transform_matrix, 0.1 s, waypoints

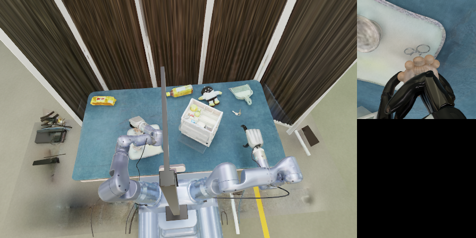R 314 -424 198, 40 40 -83, 89 3 45, 105, tips -16 73 137, -22 164 138, -26 84 88, -42 83 81, -55 84 64. L 482 228 66, 8 -16 -98, 88 47 0, 60, tips 25 89 121, 46 141 138, 36 81 79, 48 81 65, 66 80 60. Camera -177 -32 1308, 50 -1 -87, -6 -100 -2
right matrix: -0.204 0.895 0.398 0.314 0.917 0.032 0.397 -0.424 0.343 0.446 -0.827 0.198; gripper: 0.105; thumb: -0.016 0.073 0.137; index: -0.022 0.164 0.138; middle: -0.026 0.084 0.088; ring: -0.042 0.083 0.081; little: -0.055 0.084 0.064
left matrix: -0.468 0.880 0.080 0.482 0.866 0.475 -0.155 0.228 -0.174 -0.003 -0.985 0.066; gripper: 0.060; thumb: 0.025 0.089 0.121; index: 0.046 0.141 0.138; middle: 0.036 0.081 0.079; ring: 0.048 0.081 0.065; little: 0.066 0.080 0.060

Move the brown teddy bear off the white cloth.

left matrix: -0.475 0.876 0.085 0.482 0.863 0.482 -0.153 0.232 -0.175 0.001 -0.985 0.072; gripper: 0.035; thumb: 0.025 0.088 0.122
